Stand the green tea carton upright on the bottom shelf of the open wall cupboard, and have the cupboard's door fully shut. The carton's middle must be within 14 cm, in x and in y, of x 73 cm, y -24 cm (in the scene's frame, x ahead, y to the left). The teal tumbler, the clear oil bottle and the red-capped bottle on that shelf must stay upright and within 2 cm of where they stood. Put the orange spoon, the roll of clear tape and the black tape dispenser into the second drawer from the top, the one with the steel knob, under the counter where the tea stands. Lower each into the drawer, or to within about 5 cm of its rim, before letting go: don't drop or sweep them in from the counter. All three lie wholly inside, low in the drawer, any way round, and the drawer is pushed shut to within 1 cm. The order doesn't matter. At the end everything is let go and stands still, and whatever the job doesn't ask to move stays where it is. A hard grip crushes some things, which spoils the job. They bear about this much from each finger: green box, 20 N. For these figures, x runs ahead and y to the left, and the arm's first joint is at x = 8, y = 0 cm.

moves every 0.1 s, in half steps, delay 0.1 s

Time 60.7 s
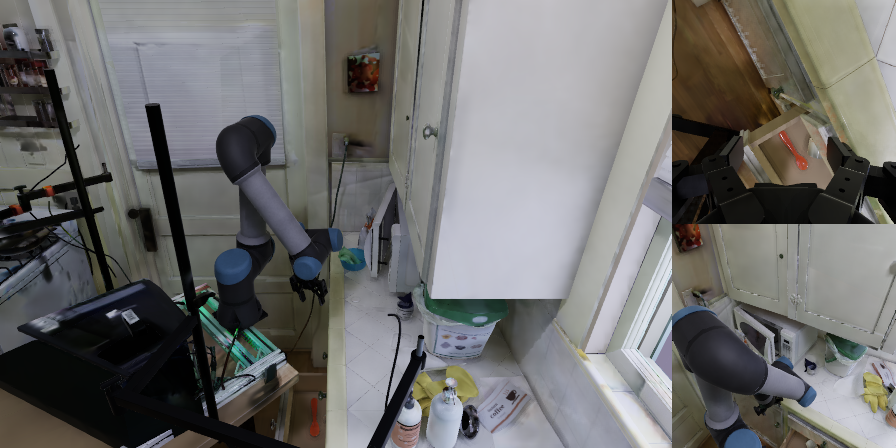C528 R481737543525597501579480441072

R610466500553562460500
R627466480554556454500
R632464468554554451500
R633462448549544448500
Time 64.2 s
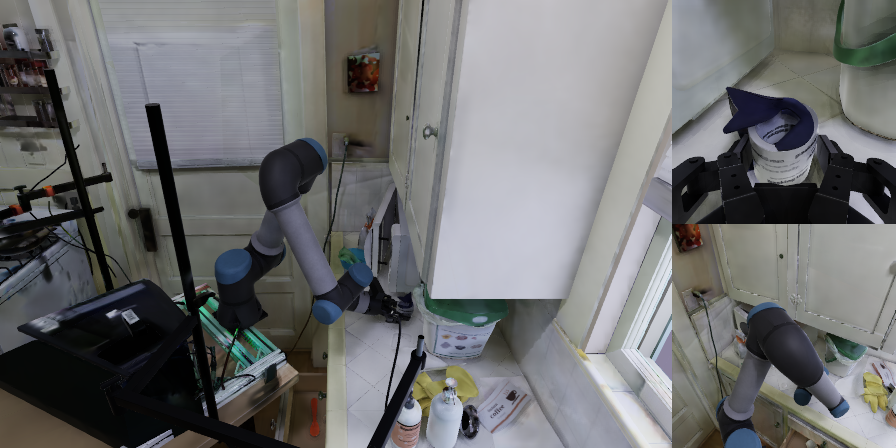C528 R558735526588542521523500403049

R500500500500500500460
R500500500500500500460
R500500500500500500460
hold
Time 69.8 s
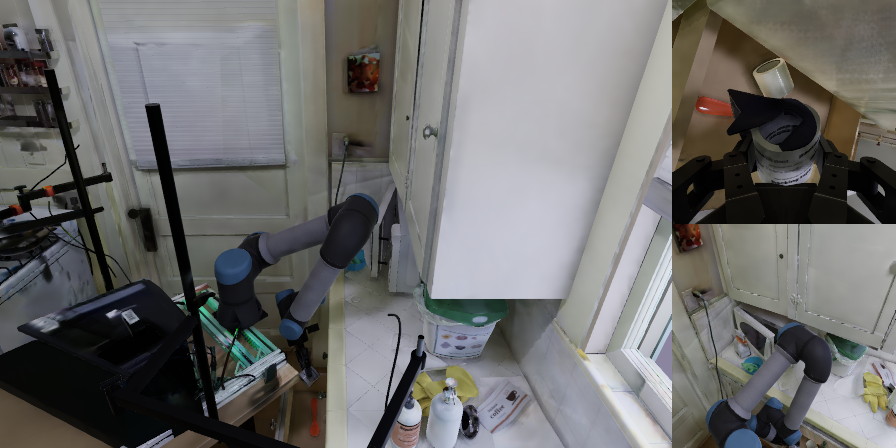C528 R475795505531570435525428435049

R510526487
R508518491
R505508496500500500531
R504504498500500500531
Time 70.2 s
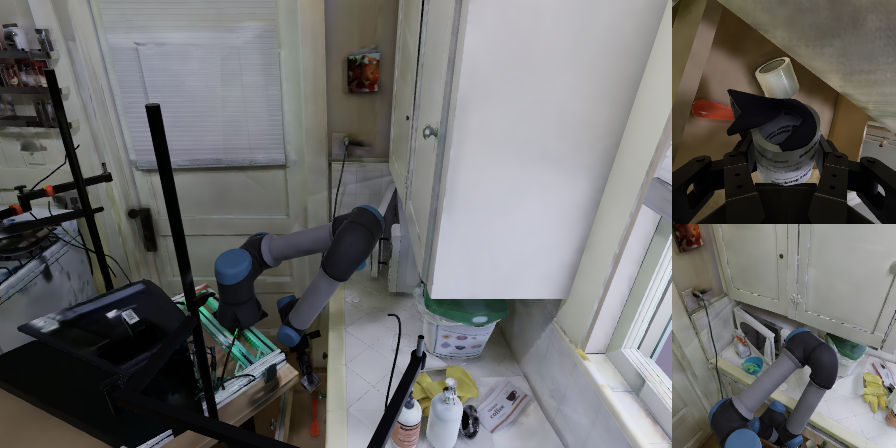C528 R476798503531570435525428435049

R503502499500500500531
R504500498499500497524
R503500499499500497512
hold
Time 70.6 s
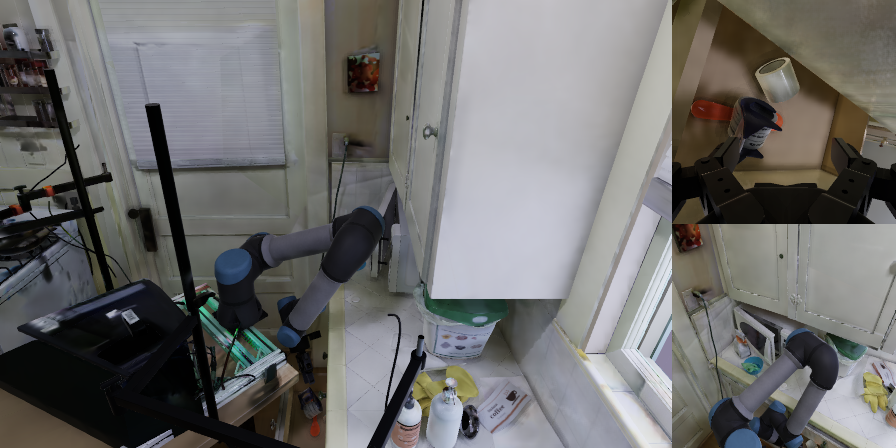C528 R476798503531569435525428435080

hold
hold
hold
hold
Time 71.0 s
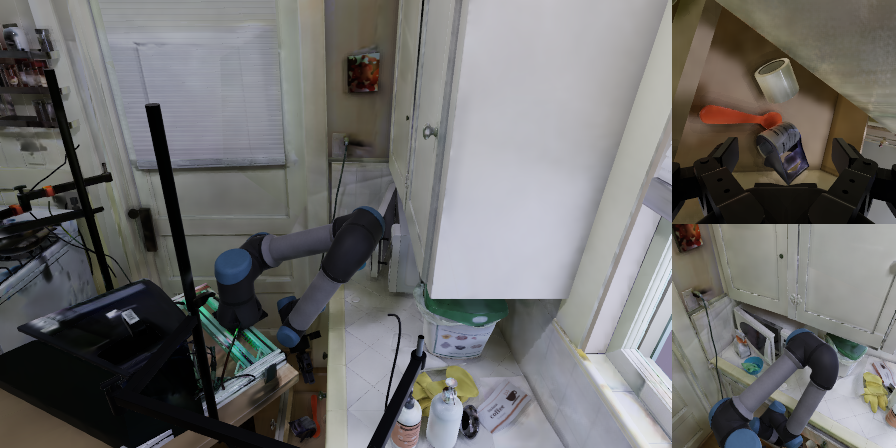C528 R476798503531569435525428435080

hold
hold
hold
hold
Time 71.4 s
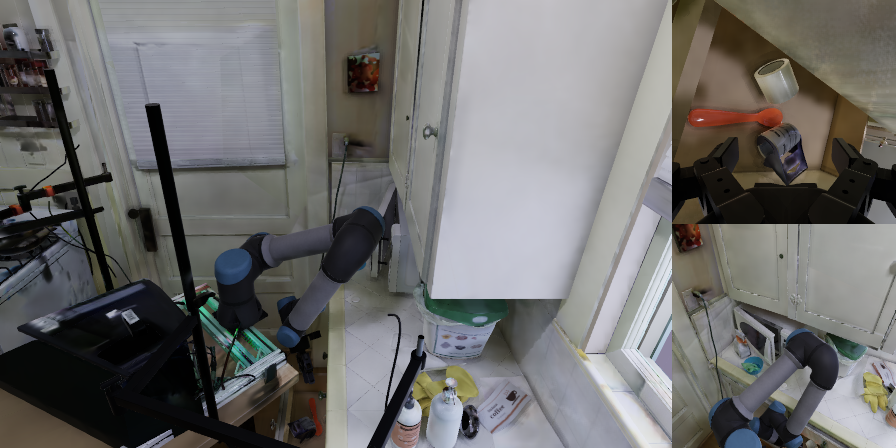C528 R476798503531569435524428435080

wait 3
R496488507502500501460
R494476513502500501460
R485458528500496507460
R479450539498492511460
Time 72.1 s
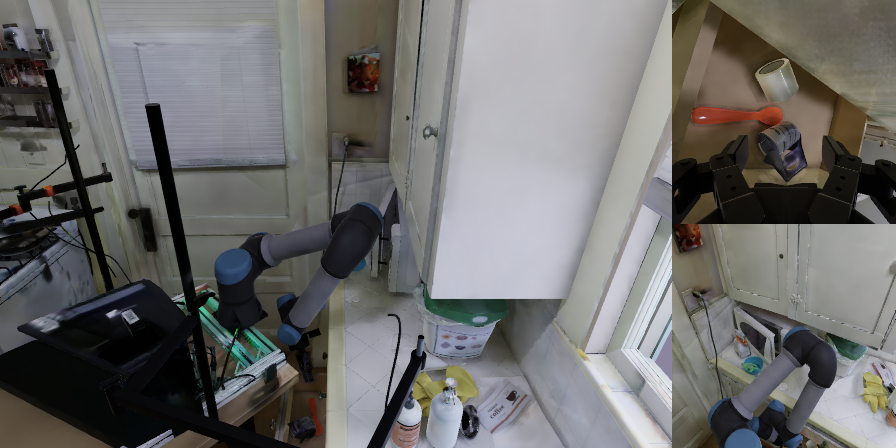C528 R475795505531570436526429435049

R457444558498480527460
R443448566496470537463
R425462569496458552476
R420474561493454557491
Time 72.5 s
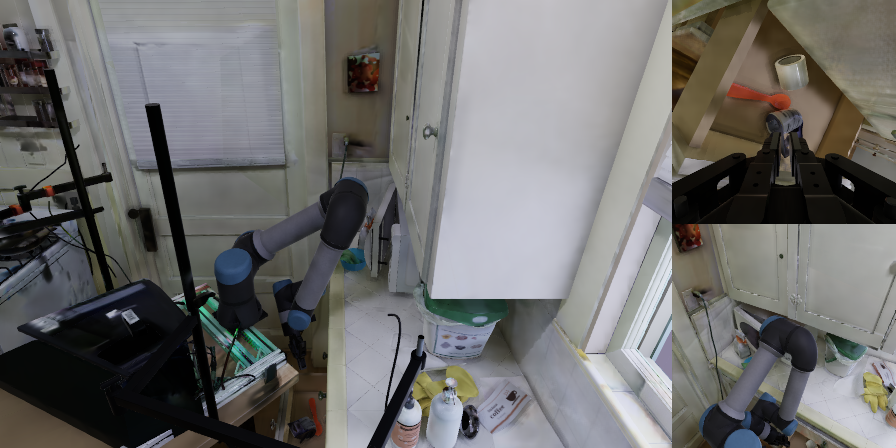C528 R465786516526575439551436443001

R409490550497456559500
R401498543497460559500
R408530528503474549500
R422556520507486539499
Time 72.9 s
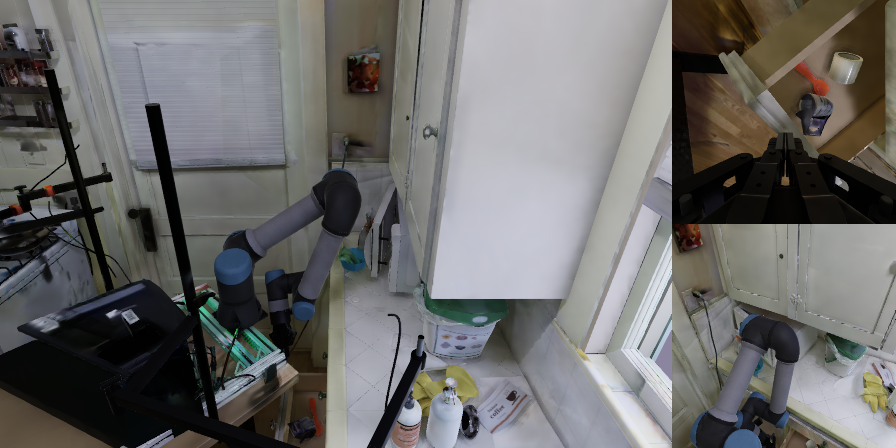C528 R448786525512581443583460460001

R456572506506496520499
R481568500504500512499
R502554497
R505542496
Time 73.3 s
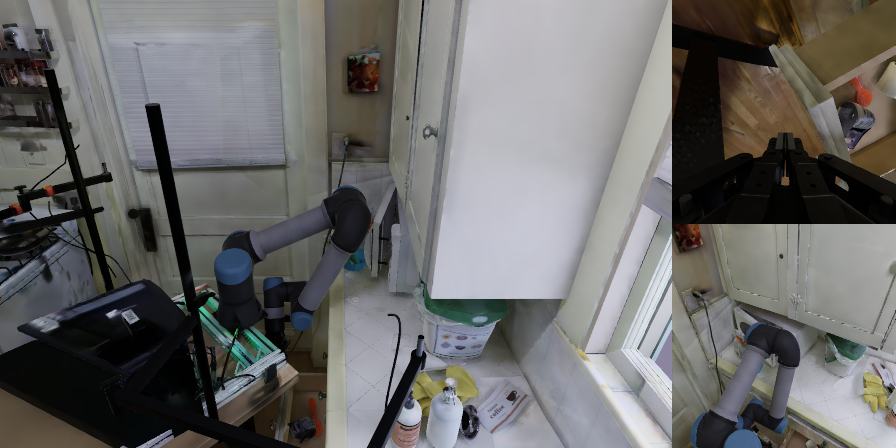C528 R443799525504584446587470460001

R504522498
R504508498
R502500501
hold
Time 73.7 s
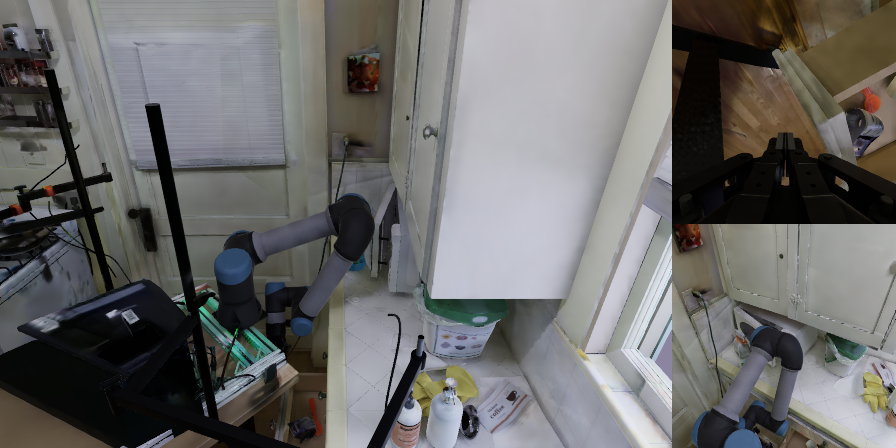C528 R443801525504584446587470460001

hold
hold
hold
R510500499500498496499
R519500500500496493499
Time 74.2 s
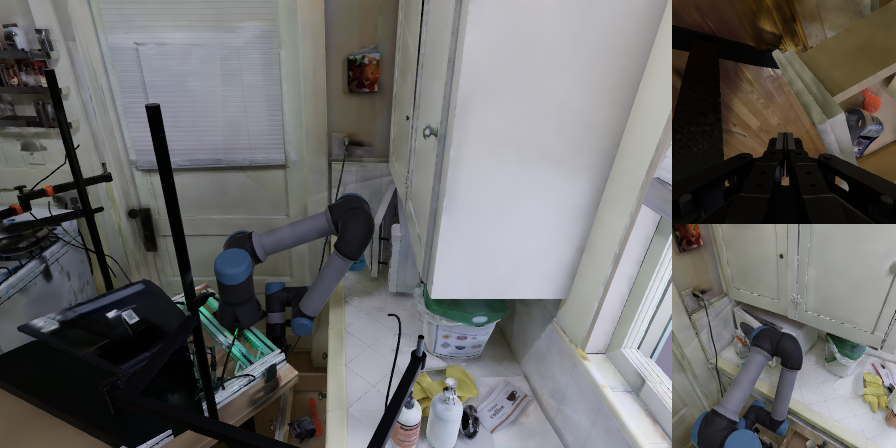C528 R444802525505584446586469460001

R526500500501494491499
R528498501501496494499
R533498499504494490499
R540498499505494489499
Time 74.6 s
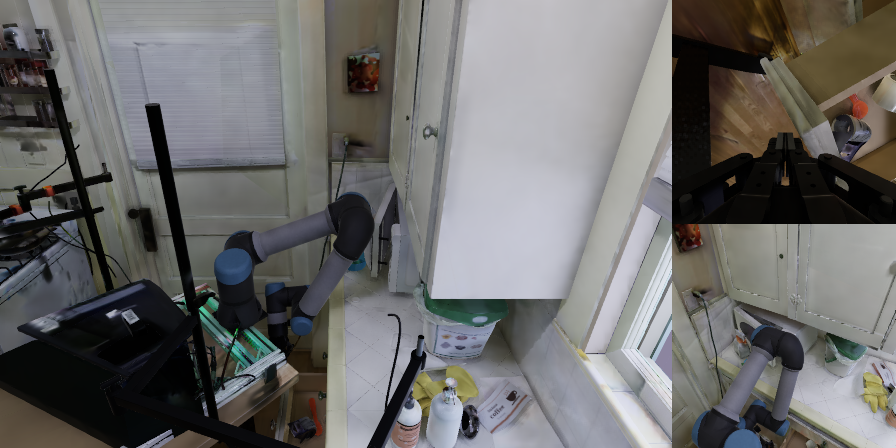C528 R448802525510584447586466462001

R555498498507490485499
R568498500508490484499
R575498499505488480499
R575500499502488478499
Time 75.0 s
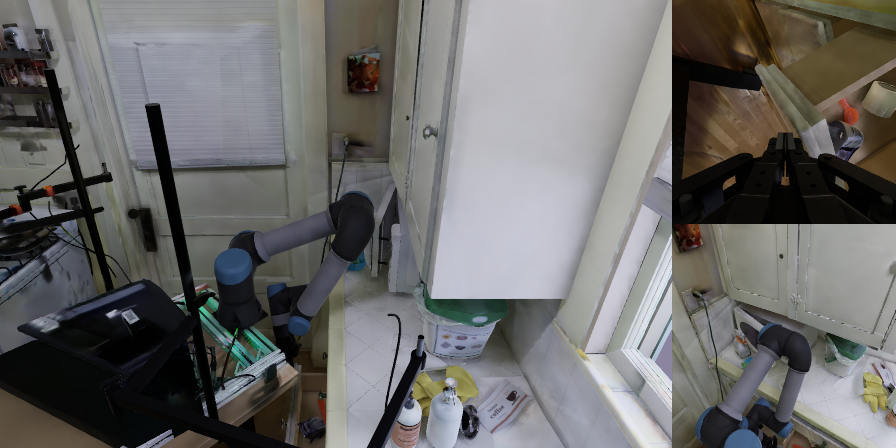C528 R459802525522585451585459466001

R573500500499486476499
R573500500500486474499
R574498501496484472499
R575498499493482470499
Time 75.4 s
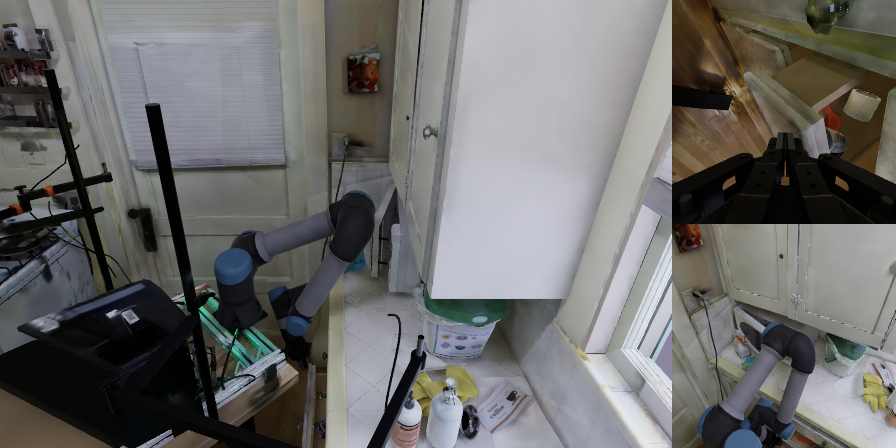C528 R472802525539579453580446474001

R564500499486482473499
R552500499485484474499
R539502501484486481499
R534502502484488483499
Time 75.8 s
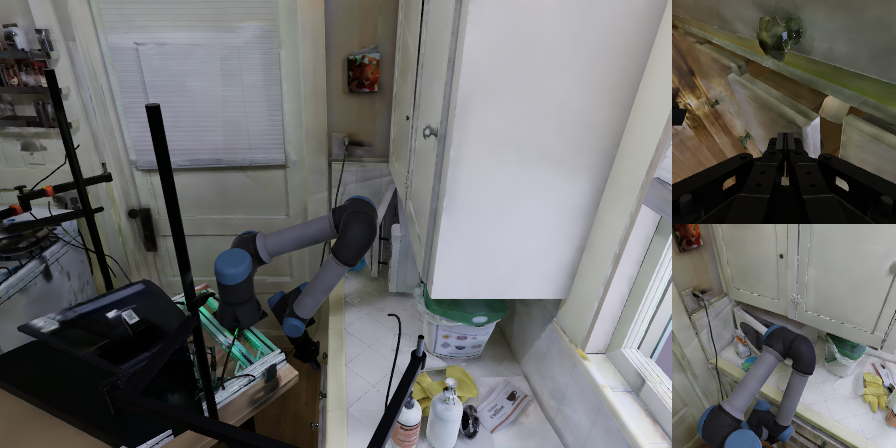C528 R483802524556567452571431487001

R525502501487490487499
R520500503490492489499
R513500501493494493499
R511502502494494494499
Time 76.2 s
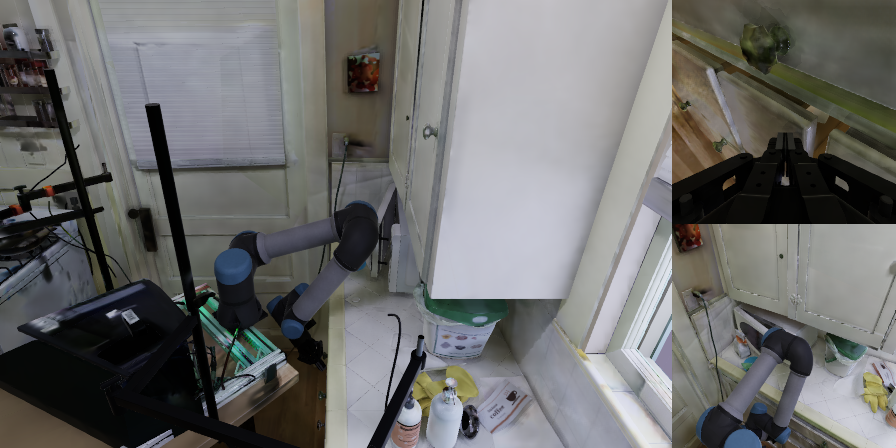C528 R487802525563560450567426496001

R504502500
hold
hold
hold
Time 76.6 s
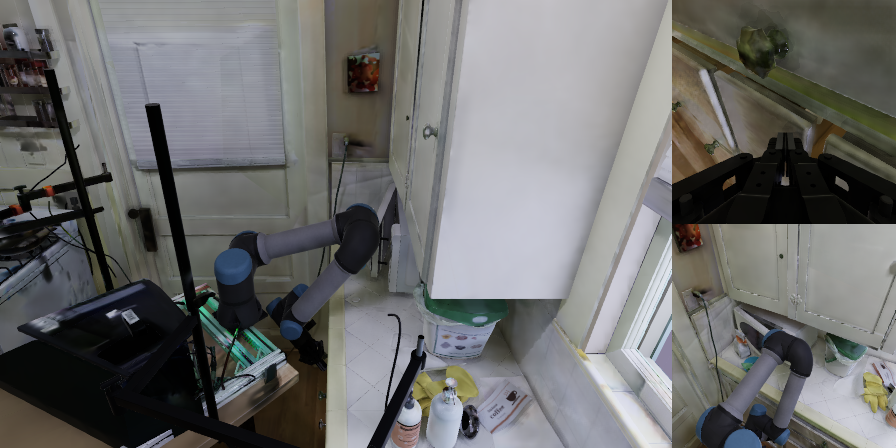C528 R488802525565558451566425498001

R492498502502502504499
R486494503505506508499
R474488505509510512540
R468482506511512516540
R460478508515514518540
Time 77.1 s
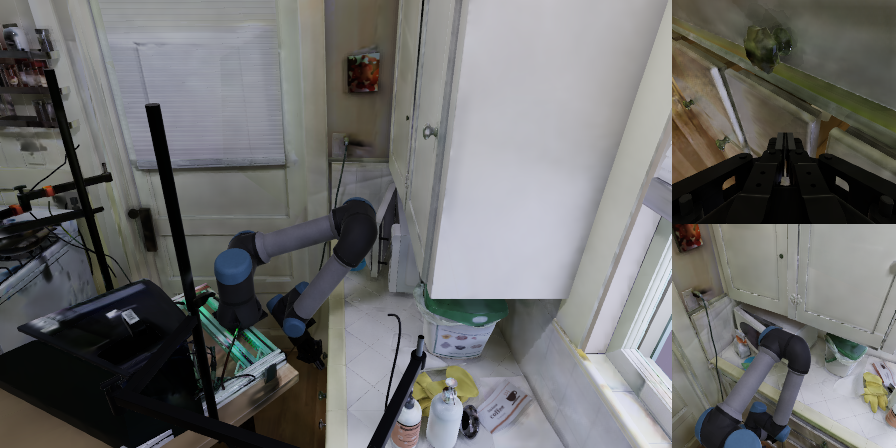C528 R483801525558565450571430491014

R456476511515514521540
R456478511514514520540
R461480509513512517540
R472484507509510512536
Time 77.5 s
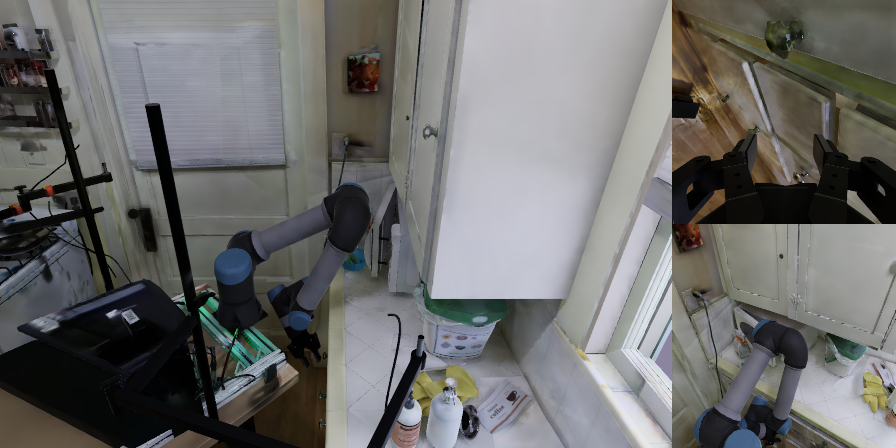C528 R476797527545575452578441479061

R478486505508508510524
R489492503504504505512
R497496501
hold
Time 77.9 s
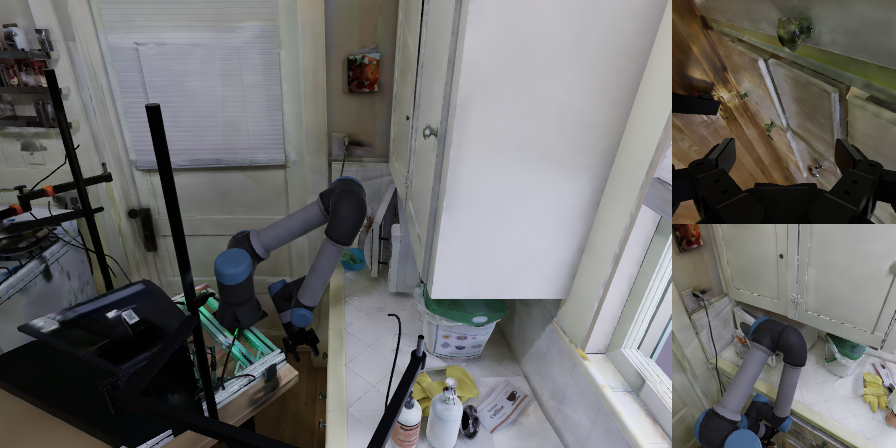C528 R473795528540579453579445475085

hold
hold
hold
hold
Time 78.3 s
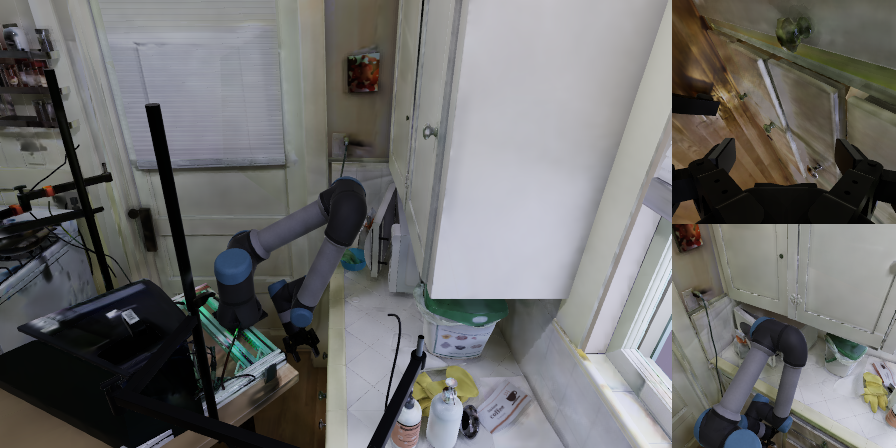C528 R473795528540579453579445475085

hold
hold
hold
hold
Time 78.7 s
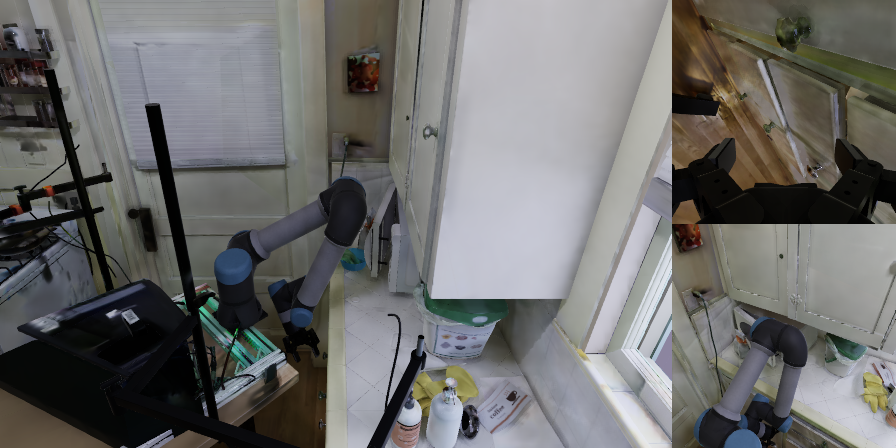C528 R473795528540579453579445475085

hold
hold
hold
hold
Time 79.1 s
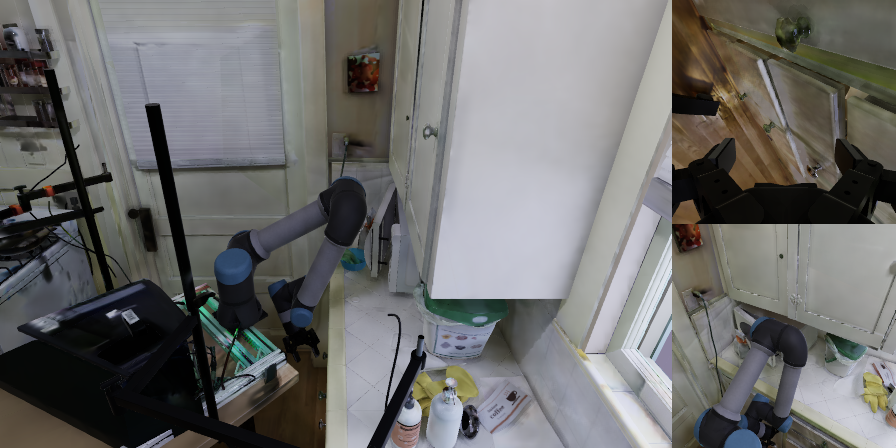C528 R473795528540579453579445475085

done
